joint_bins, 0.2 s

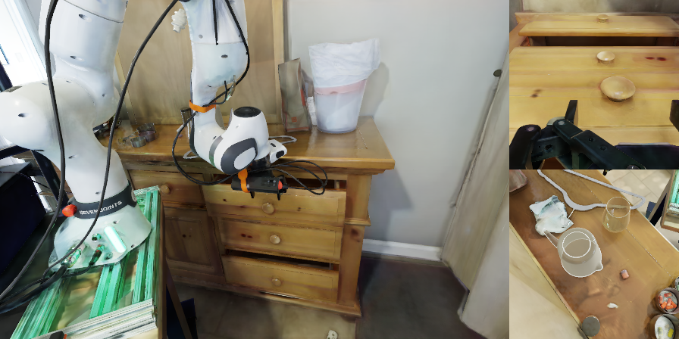R joints -21 32 17 -151 -31 193 -32, 428 92 -121, 17 25 -95, -83 55 0, 88. Camera 202 -590 352, 24 86 -45, 94 -32 -9

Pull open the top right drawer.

136 137 122 133 132 132 127 194
